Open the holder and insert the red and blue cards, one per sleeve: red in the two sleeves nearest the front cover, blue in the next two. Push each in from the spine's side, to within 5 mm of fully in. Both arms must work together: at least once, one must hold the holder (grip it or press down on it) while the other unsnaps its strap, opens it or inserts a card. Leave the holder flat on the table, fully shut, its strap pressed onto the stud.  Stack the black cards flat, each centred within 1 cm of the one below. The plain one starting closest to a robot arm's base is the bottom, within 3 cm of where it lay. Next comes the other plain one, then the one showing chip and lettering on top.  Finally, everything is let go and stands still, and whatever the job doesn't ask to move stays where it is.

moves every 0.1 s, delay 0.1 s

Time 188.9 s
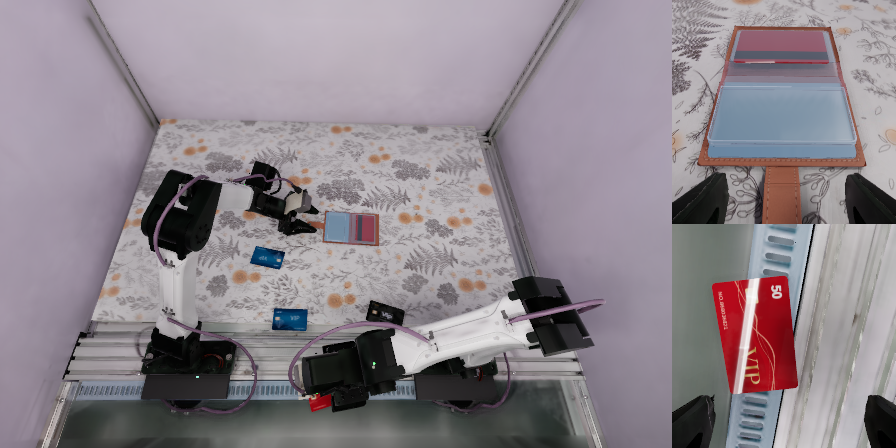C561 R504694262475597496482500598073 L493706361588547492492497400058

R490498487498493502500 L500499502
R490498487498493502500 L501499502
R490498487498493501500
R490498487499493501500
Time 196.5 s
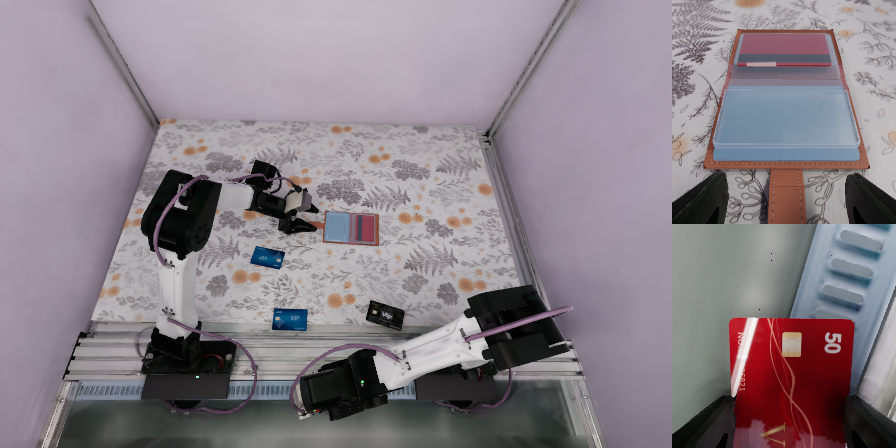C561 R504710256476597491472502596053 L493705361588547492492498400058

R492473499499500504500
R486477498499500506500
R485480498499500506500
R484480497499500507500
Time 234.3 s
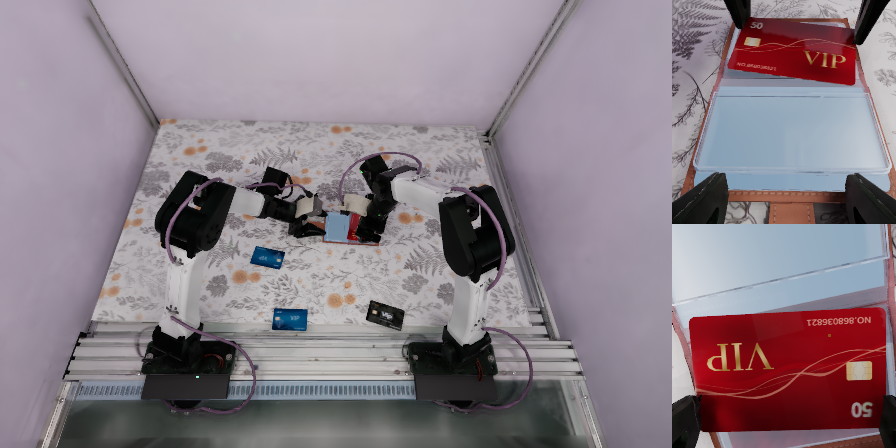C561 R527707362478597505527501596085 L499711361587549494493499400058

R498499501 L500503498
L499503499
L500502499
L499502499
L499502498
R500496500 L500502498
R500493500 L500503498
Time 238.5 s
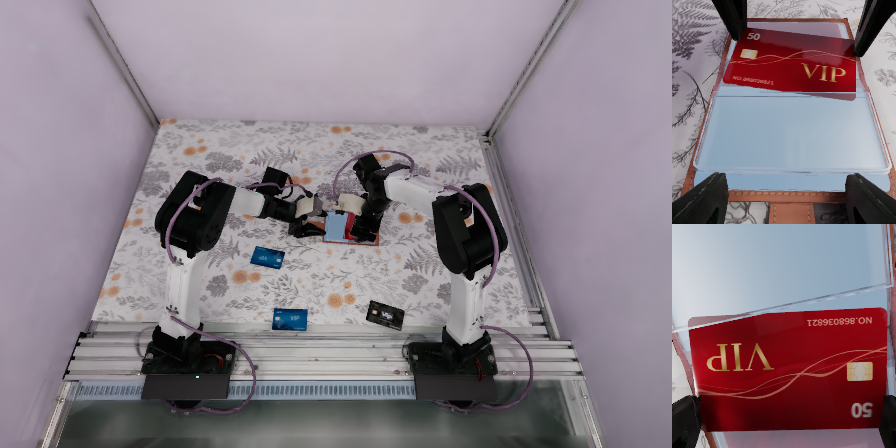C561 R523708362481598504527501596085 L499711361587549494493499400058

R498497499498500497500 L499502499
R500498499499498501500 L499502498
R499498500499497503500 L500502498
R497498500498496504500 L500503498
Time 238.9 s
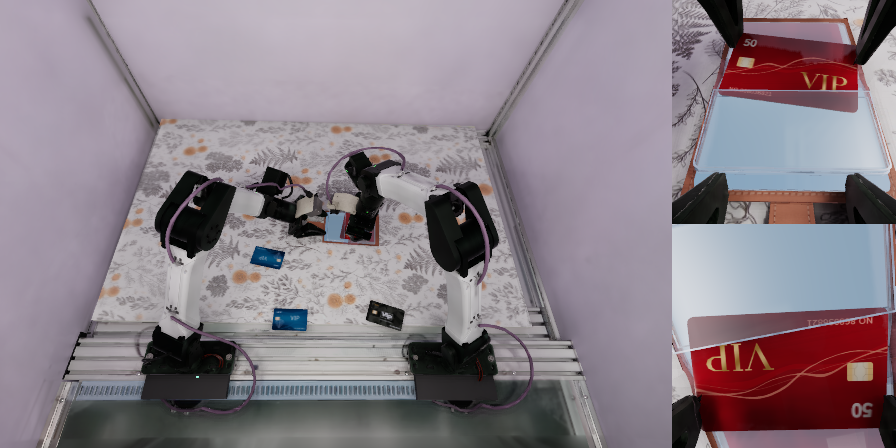C561 R521708363484599503526502597085 L499711361587549494493499400058

R496499500498495506500 L499502499
R497499501498495505500 L499503499
R498498502499496504500 L499502499
R499497502500497503500 L499503498
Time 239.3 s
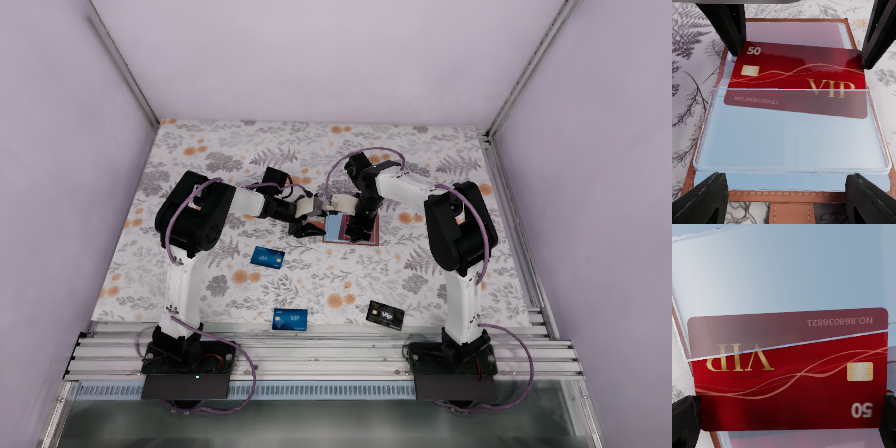C561 R520708362481598501523504597085 L499711361587549494493499400058

R499497502 L500502498
R500497501 L500503498
R500497501 L499503499
R500497501 L499502499
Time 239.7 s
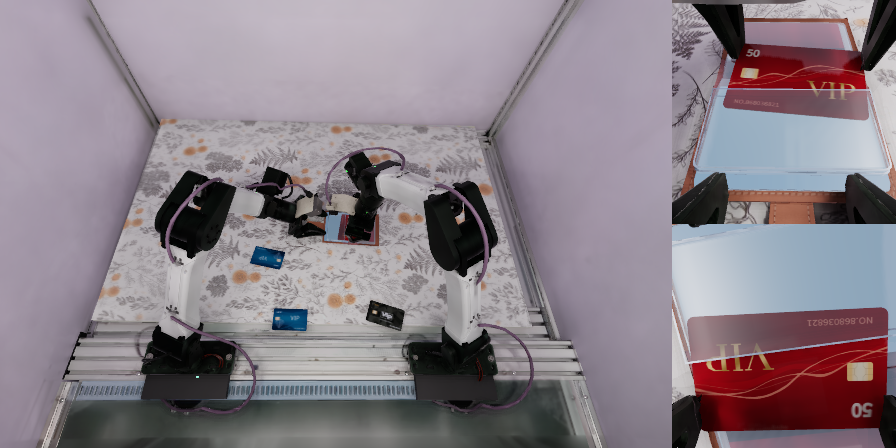C561 R520708362480598500521504598085 L499711361587549494493499400058

R501497501 L499502499
R501498501 L500502498
R501498501 L500502498
R501498501 L499503498
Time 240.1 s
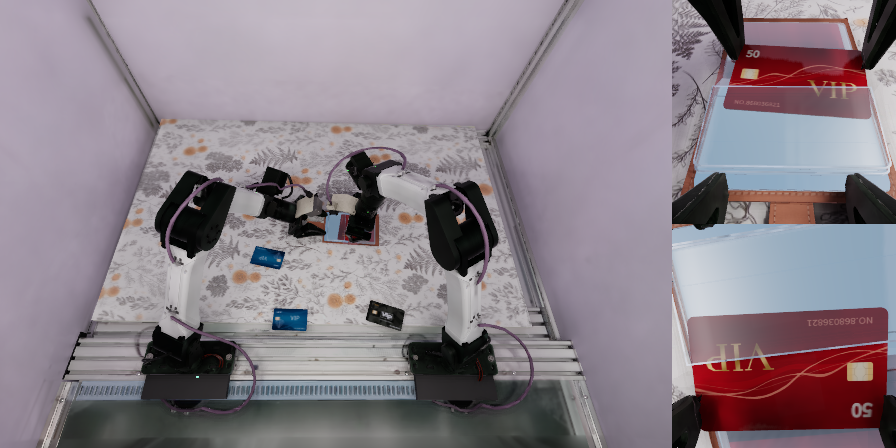C561 R520708362478598500520505598085 L499711361587549494493499400058

R501498501 L499502498
R501498501 L499502499
R501498501 L500503498
R498499502500498500500 L499502498
R495500503499495500500 L499502499
R495500503499495500500 L500503498
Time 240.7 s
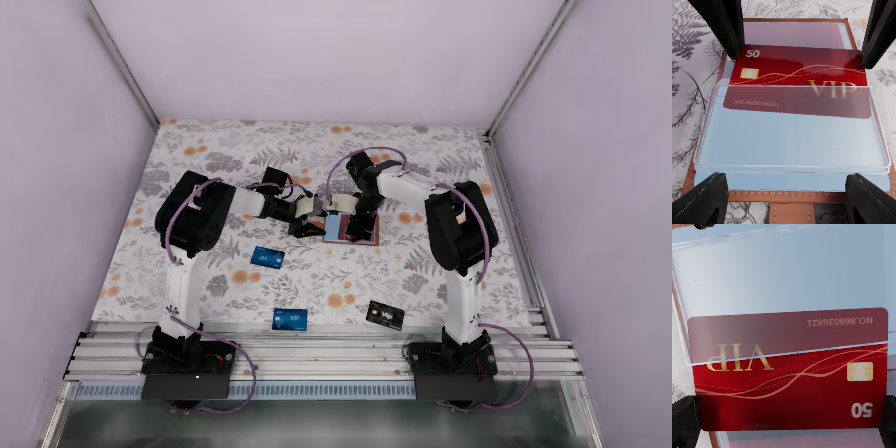C561 R520707362478598500519505598085 L499711361587549494493499400058

R495502502499496500500 L500503498
R498504498 L499502499
R498503498 L499502498
R498503498 L499502498
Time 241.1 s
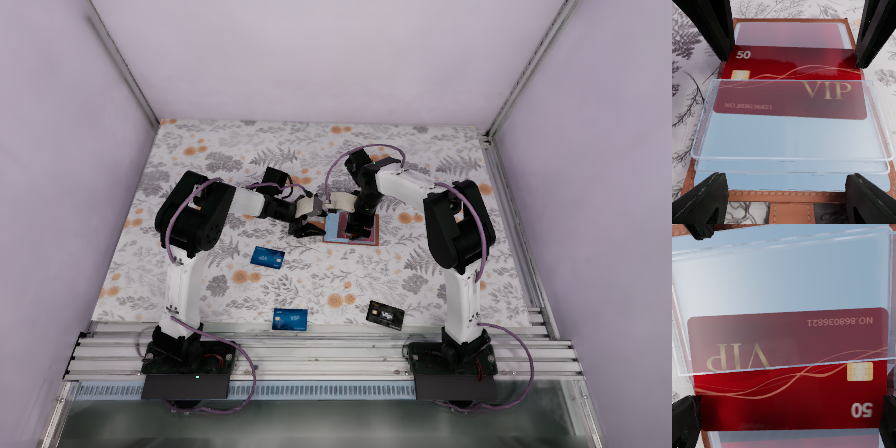C561 R519707363478598499516504599085 L499711361587549494493499400058

R498503498 L500502498
R498502499 L499502498
R498501499 L499503499
L499503498
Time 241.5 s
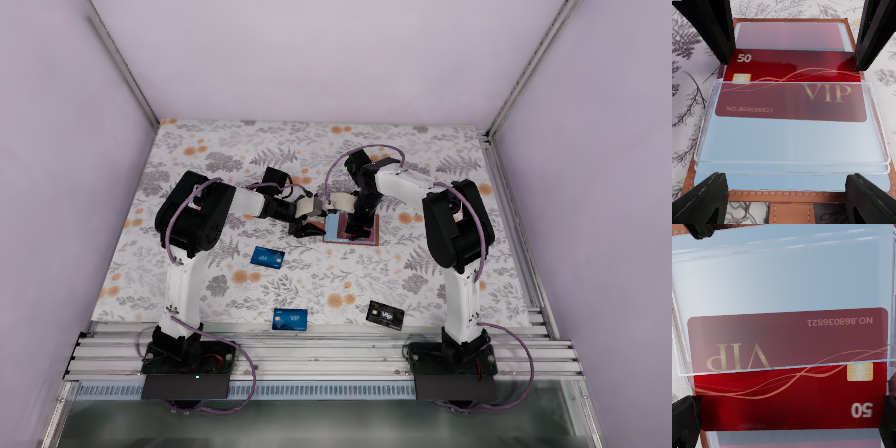C561 R519708363478598499516505599085 L499711361587549494493499400058

L500502498
L499503498
L499503498
L499503498
L499503498
L500502498
L499503498
L499502498
L500502498
L499502498
R500500500500500500514 L499503499
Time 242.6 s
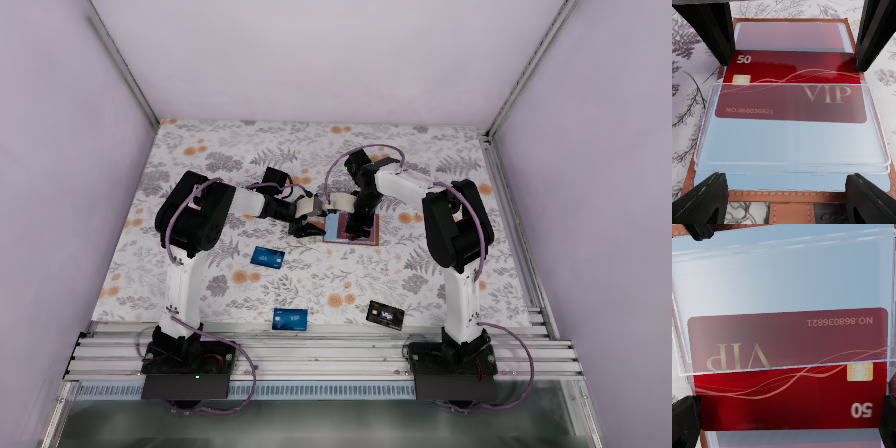C561 R519708363478598498516505599085 L499711361587549494493499400058

R500500500500500500509 L499502499
R500500500500500500507 L499502498
L499502499
L499502499
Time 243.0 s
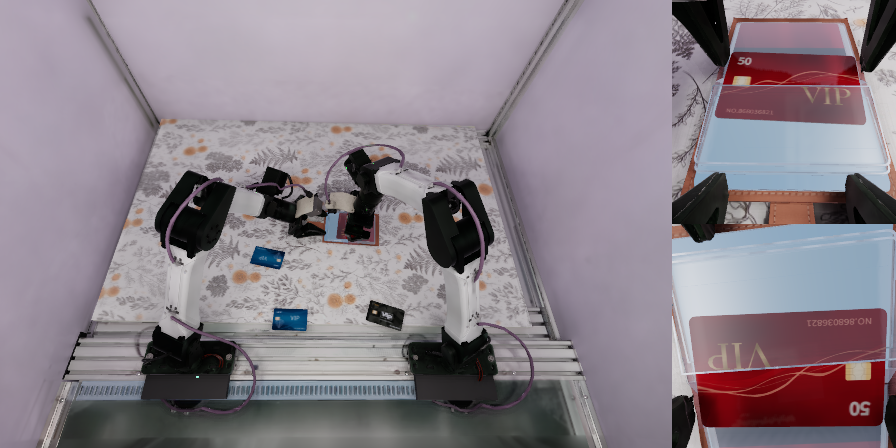C561 R518708363478598498516505599092 L499711361587549494493499400058

L499503498
R504488500 L499503498
R508476500 L499503498
R507477500 L499502498
R505481500 L499502498
R504485499 L499503498
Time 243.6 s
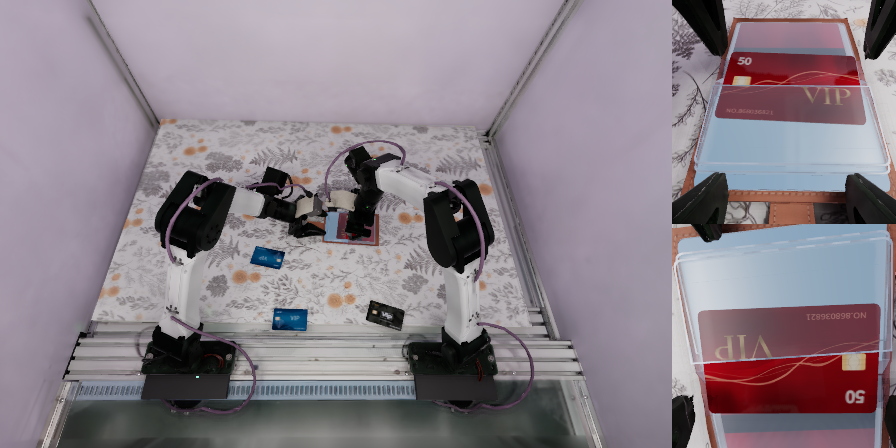C561 R519705363479598497515507599092 L499711361587549494493499400058

R503487500 L499502498
R502486501503500501500 L499503498
R502486502503500501500 L499503498
R501487502503500501500 L500502498
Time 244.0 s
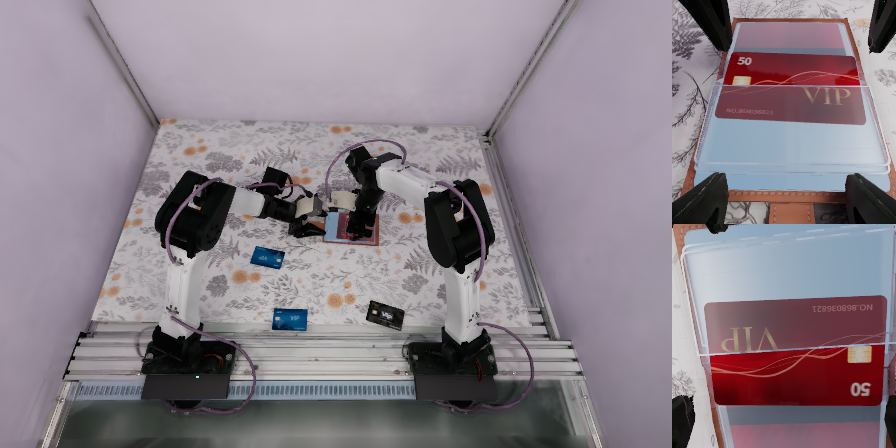C561 R519705363479598496515507599092 L499711361587549494493499400058

R502491502 L499502499
R501497501 L499502498
R501502500 L499502499
R501503500 L499503498
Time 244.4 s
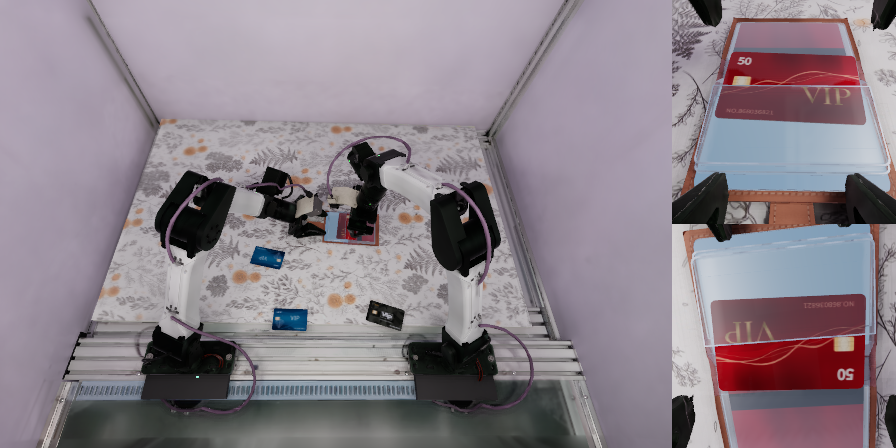C561 R520701363478597499515505599092 L499711361587549494493499400058

R501503500 L500502498
R501503500 L499502498
R500503500 L499502498
R500503500 L499503498
R501503499 L500503498
R501503499 L500502498
R501503499 L499502498
R499501499500508500495 L496497499
R497500500500515500495 L493492499
R496499500500522500500 L489487499
R495498501501527500500 L486482499
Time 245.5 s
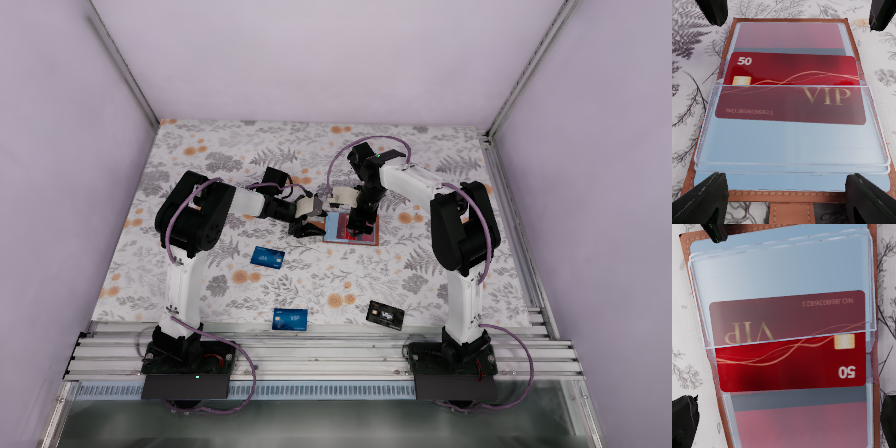C561 R520701363478598499521506598088 L499711361587549494493499400058

R494496502503529500500 L477479500499500498500
R491493502504528500500 L472477500499500497500
R491492503505521501500 L472476501498500495500
R490492504505522501500 L478475502499500495500
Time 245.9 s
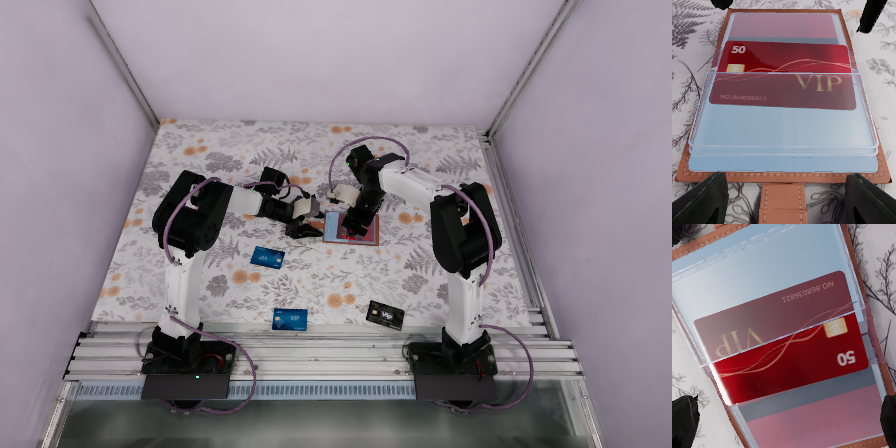C561 R520702363480598503544506589088 L496711361586550493493498400058

R492494504505524501500 L487475500500501495500
R491495503504527501500 L492475500501501495500
R490495503505528501500 L493475501501500495500
R490494504505529501500 L493475501500500495500
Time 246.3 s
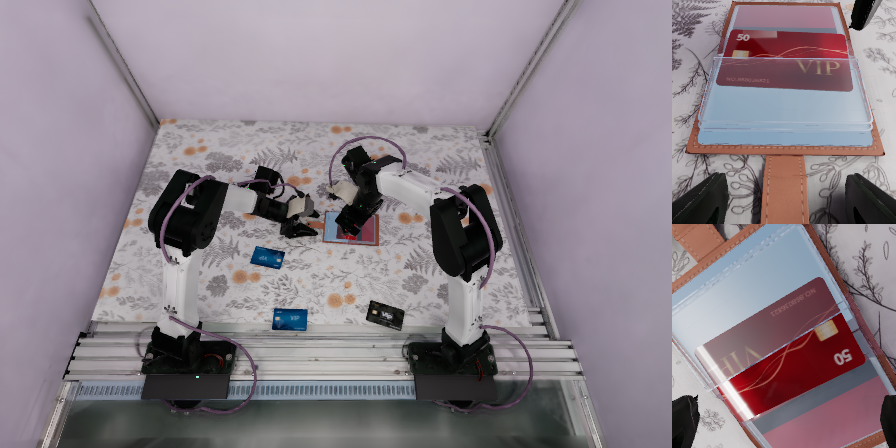C561 R519701364482598508562505579088 L493711361587550493493498400058

R491494504505530501500 L493475501500500495500
R491494505505530501500 L494476502501500495500
R491494505506531501500 L498477504503501495500
R491494505506531501500 L502480504504502495500
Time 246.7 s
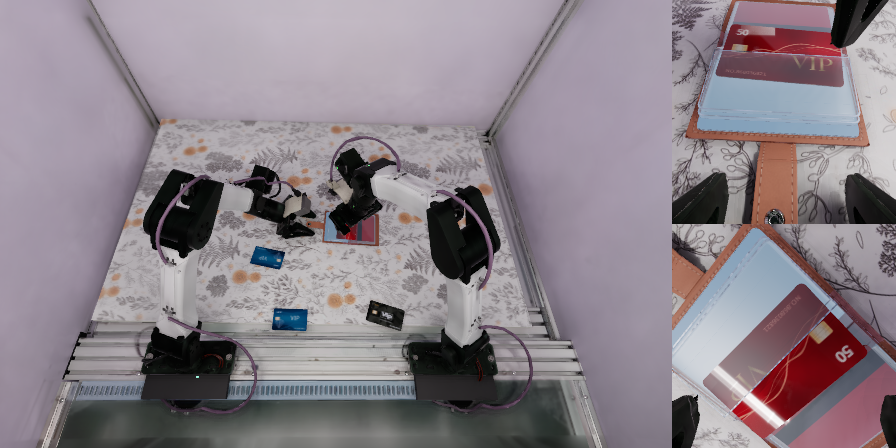C561 R517701364486598513580504560088 L491709360586550492495494400058

R491494505506531501500 L504487502504502496500
R491494506506531501500 L504494502503501497500
R491495507506531501500 L503497503
R491495508507530500500 L502498504
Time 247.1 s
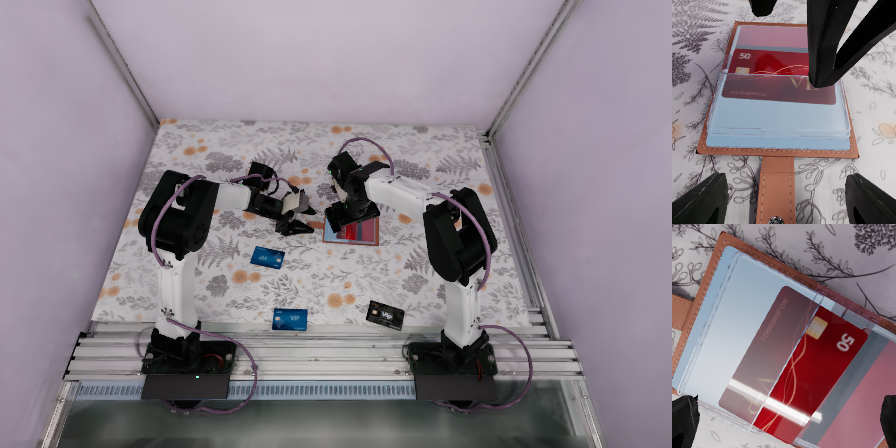C561 R516701364491598518593502537088 L491705360588547492493496400058

R490496509507530500500 L502499503
R491498508506530500500 L501500503
R492503506504531499500 L501500502
R496506504503524498500
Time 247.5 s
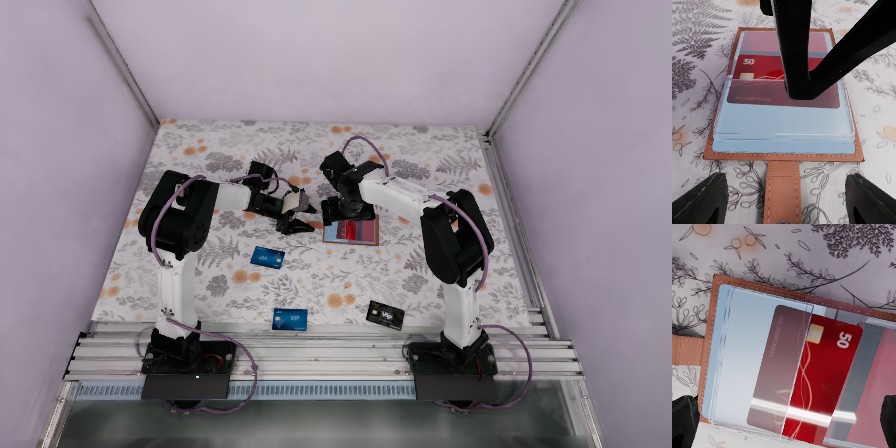C561 R514699365495597524599502512088 L491705361588546493493498400058

R498506503502516497500
R500505501502509497500
R500503502502505497500
R498503503502503498500
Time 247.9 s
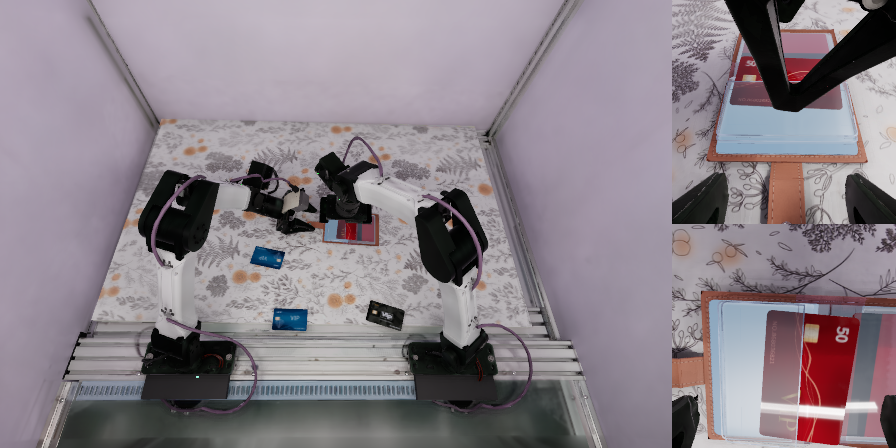C561 R514700365499597525600502497088 L491705361589546493493499400058

R498503503502502498500
R498503502502502498500
R498502501
hold
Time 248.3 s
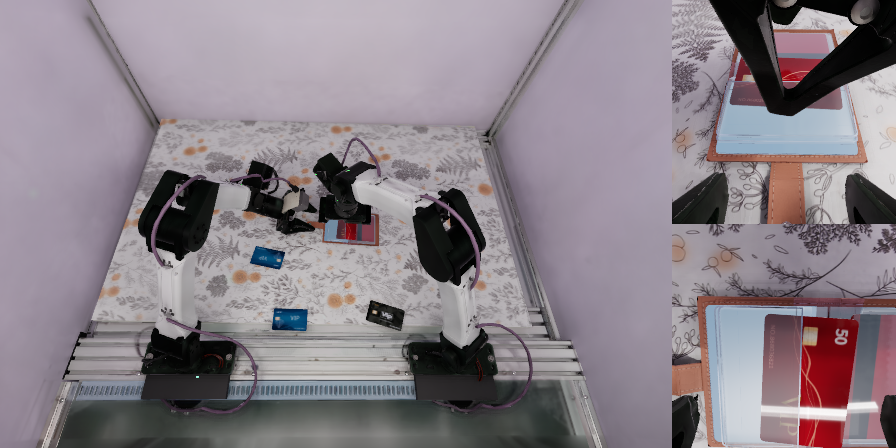C561 R513700365501597526600500495088 L491705361589546493493499400058

hold
hold
hold
hold
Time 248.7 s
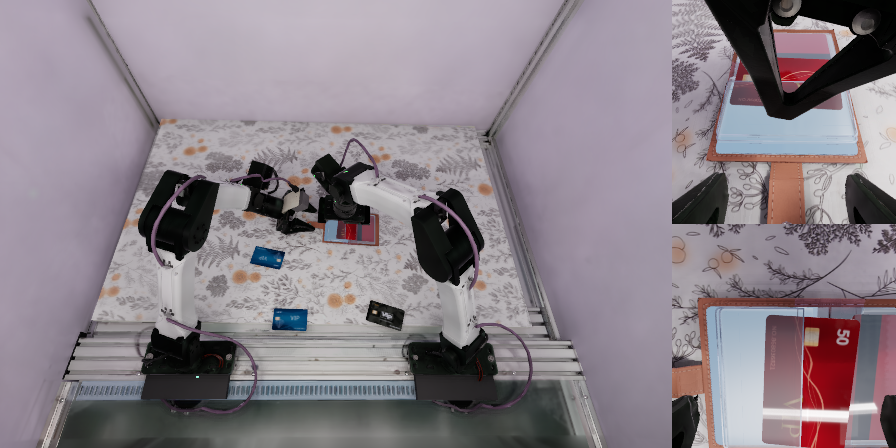C561 R513700365502596527600500495088 L492705361589546493493498400058

R500505501
R499510501
R499510501
R499513500500500499500
R500514499
R500515499
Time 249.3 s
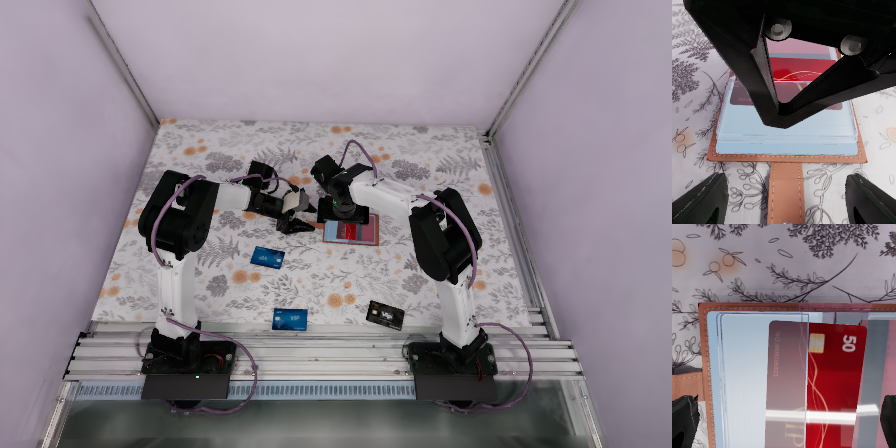C561 R513702366502596527600500494088 L492705361589546493493498400058

R500513498
R501510497
R501510496
R502511495
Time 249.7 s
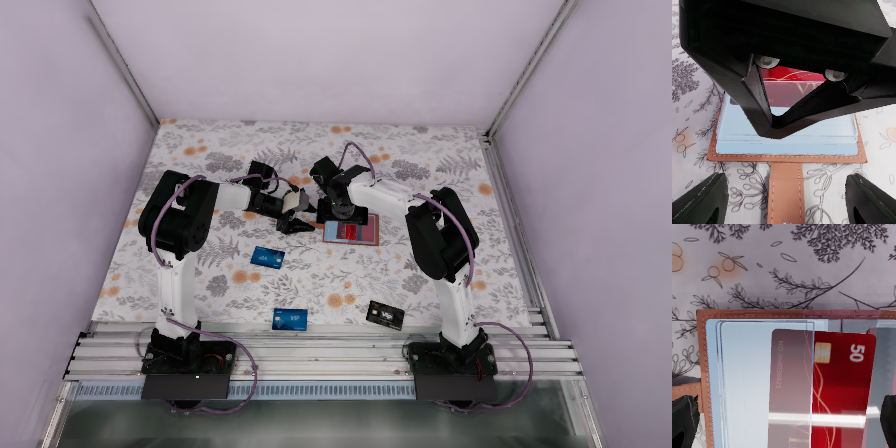C561 R512704367502596528600500494088 L492705361589546493493498400058

R503513495
R503514494
R503515494
R503514495
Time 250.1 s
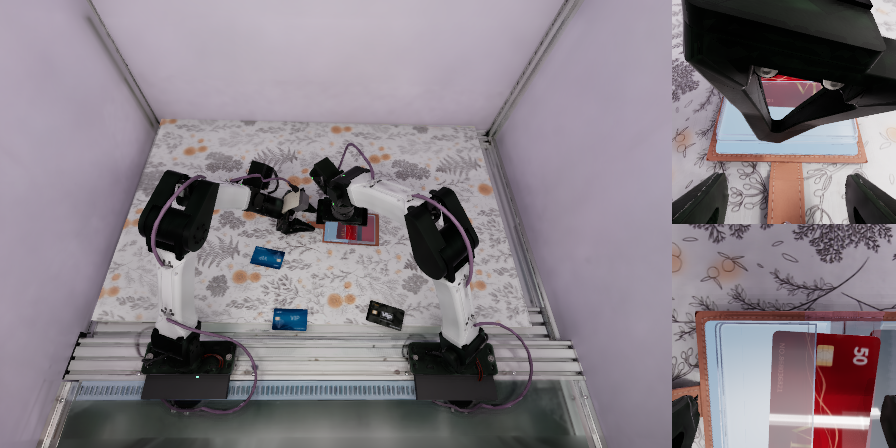C561 R512705367502596528600500494088 L491705361589546493493498400058

R502512495
R502511495
R503509495
R503508494
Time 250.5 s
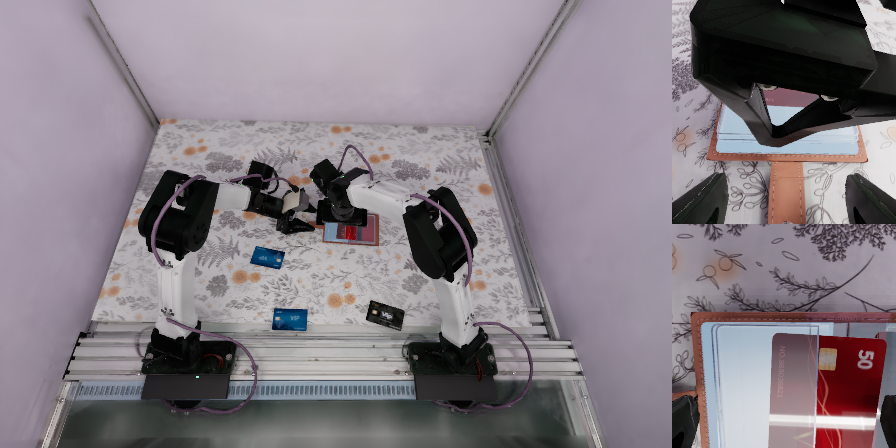C561 R512706367502596528600500494088 L491705361588546493493498400058

R503509494
R503508494
R503507495
R501504497
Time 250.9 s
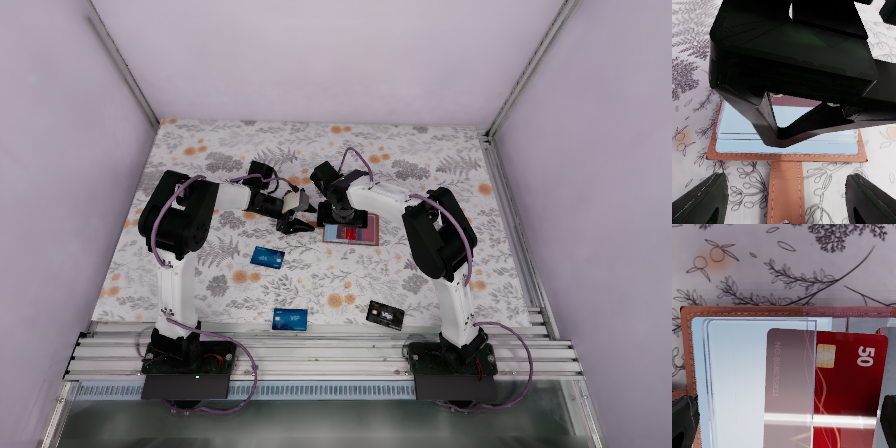C561 R513707366503596527600499494088 L491705361588546493493498400058

hold
hold
hold
hold
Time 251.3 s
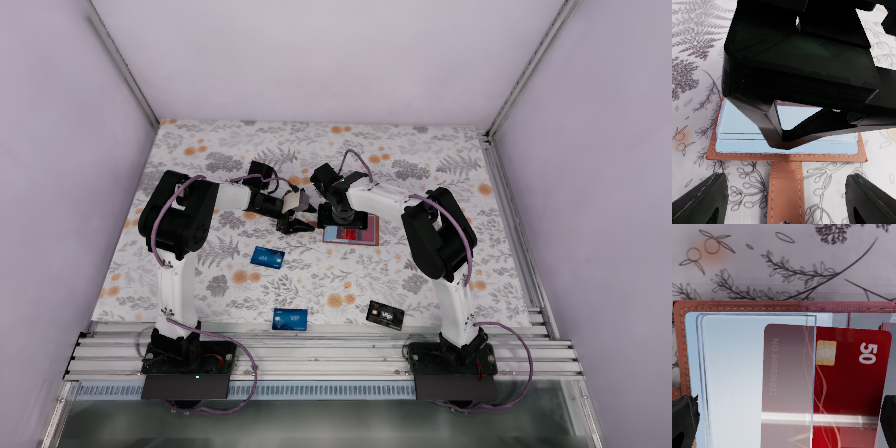C561 R513708366503596527600499495088 L491705361588546493493498400058

R500499500500500500495
R500500500500500500495
R500500500500500500492
R501499500500500500492
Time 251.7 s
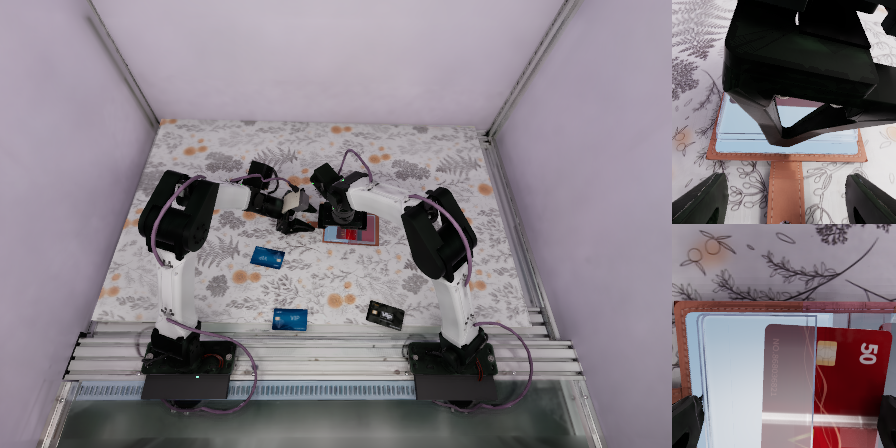C561 R513708366503596527600499495083 L491705361588546493493498400058

R500500500500500500492
R500500500499500500492
R501500499499500499492
R501500500499500499492
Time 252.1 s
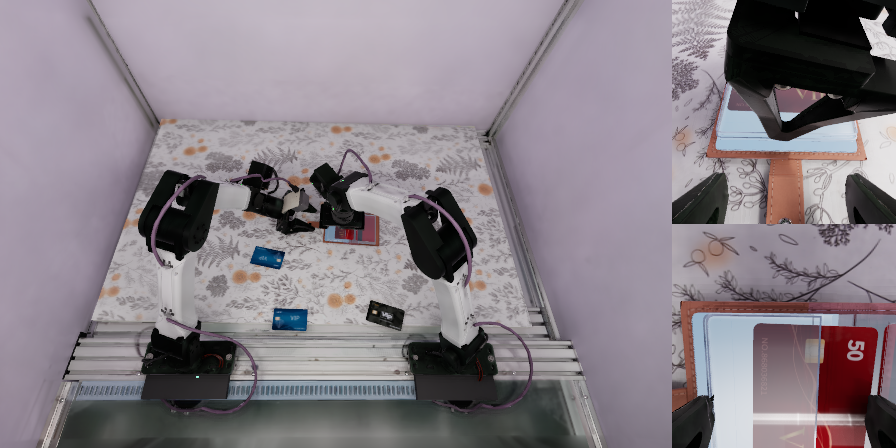C561 R512708366502596527600499495072 L491705361588546493493498400058

R501500499499500499492
R501500499499500499492
R501500499499500499492
R501500499499500500492
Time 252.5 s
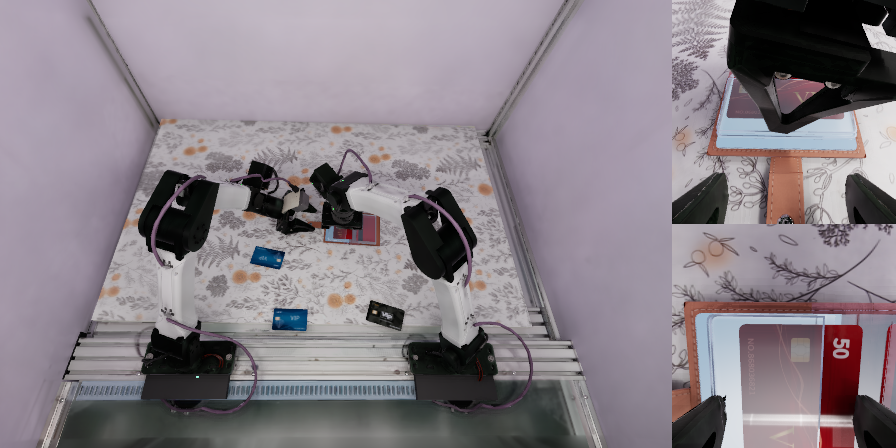C561 R512708366503596528600499495061 L491705361588546493493498400058

R501500500499500500492
R500500500499500500492
R500500500500500500494
hold
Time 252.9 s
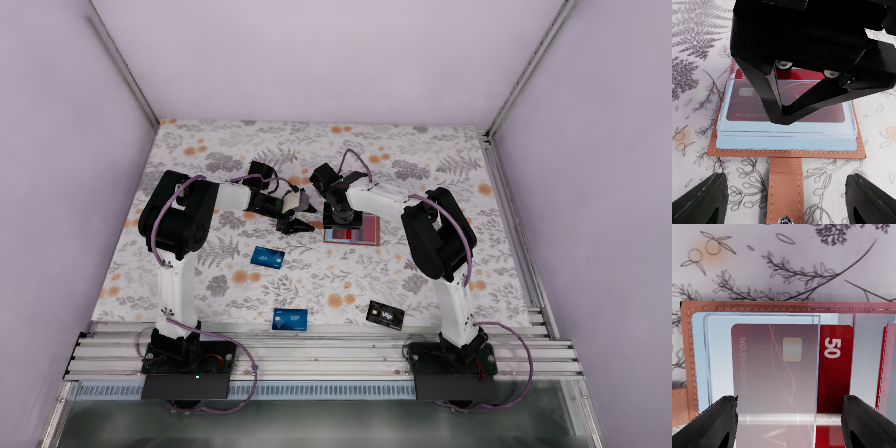C561 R513708366503596527600498494050 L491705361588546493493498400058

hold
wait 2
R497499500500500505500
R494498500500500509500
R491498500500500513500
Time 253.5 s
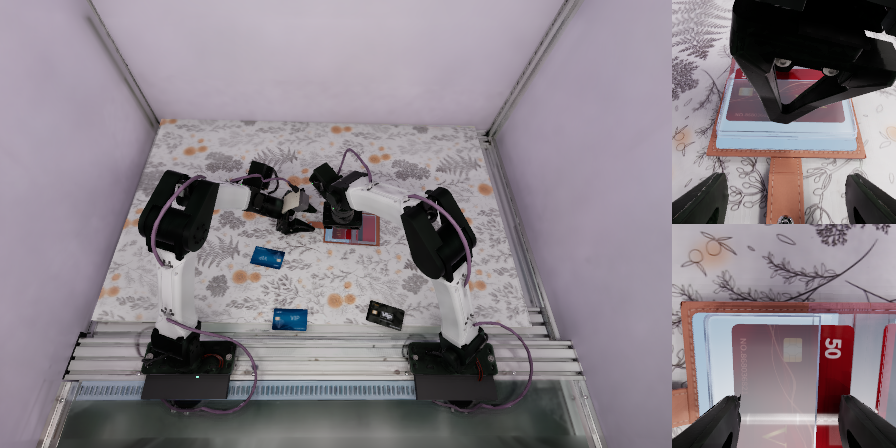C561 R512708366503596527600499495049 L491705361588546493493498400058

R488496499501500517500
R489494499501500521500
R490492500501499524500
R491491499501499526500
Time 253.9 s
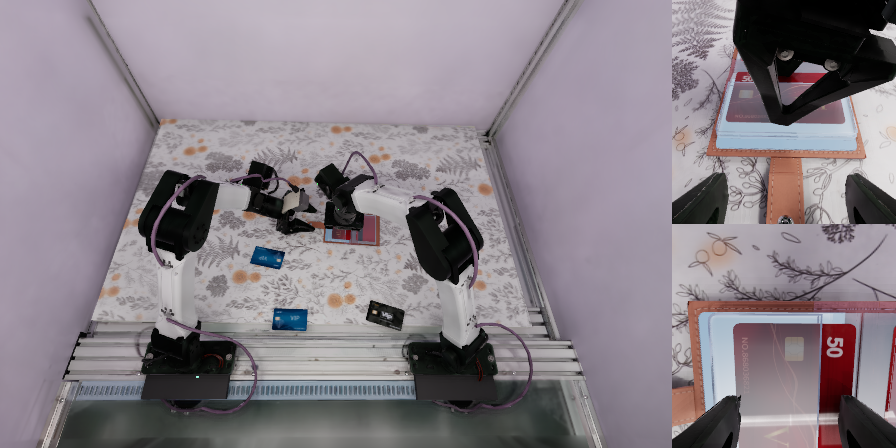C561 R512708366494596528599508494049 L491705361588546493493498400058

R491490500501498527500
R492489499501498529500
R492489499501497530500
R493488499502497531500
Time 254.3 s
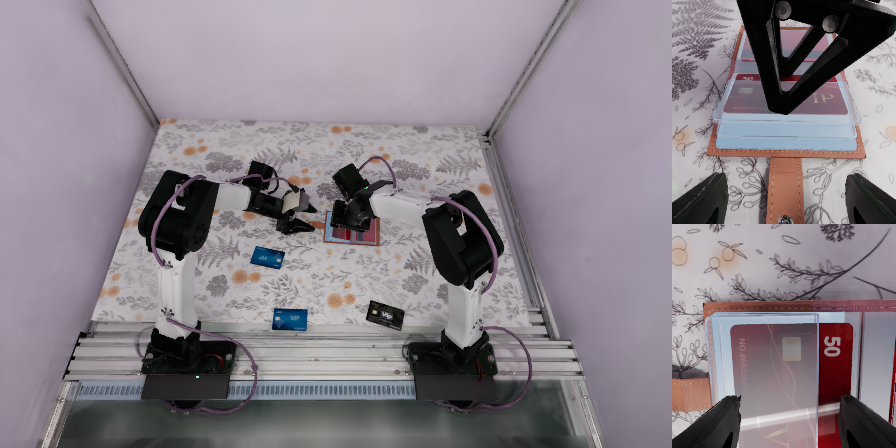C561 R513708366474592529595530492049 L491705361588546493493498400058

R493487499502497531500
R492488499502497524500
R491489500502497517500
R490490500502497511500
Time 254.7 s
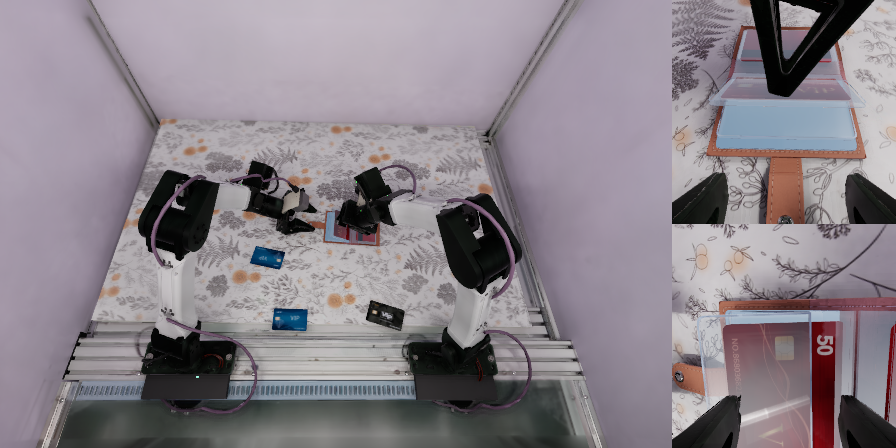C561 R515707365454584530586550491049 L491705361588546493493498400058

R491490501503497508500
R491490501503497507500
R491490501503497507500
R492490501503498506500
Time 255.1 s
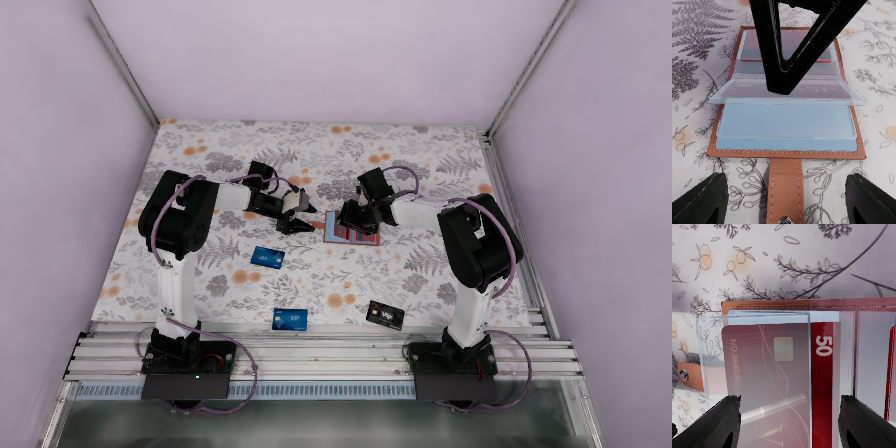C561 R515707365452583529585553491049 L491705361588546493493498400058

R493491501503498505500
R496492501502499503500
R497493502
R499494502
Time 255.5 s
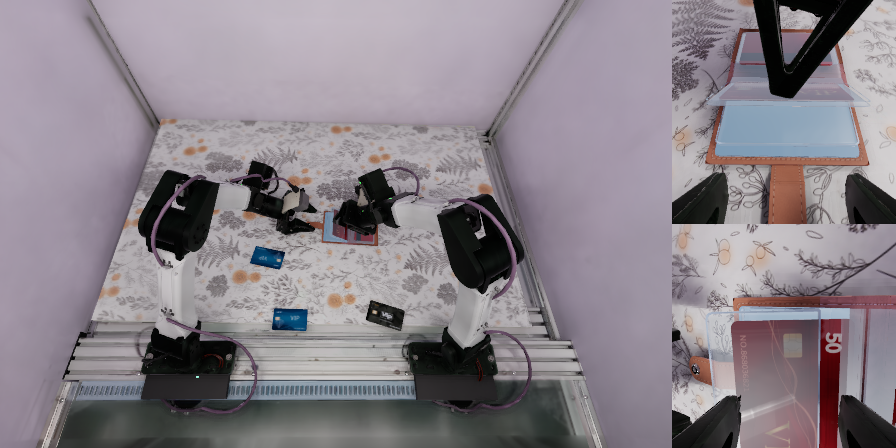C561 R513707365447580529582557493049 L491705361588546493493498400058

R501495503
R501496503
R501498503
R501500502
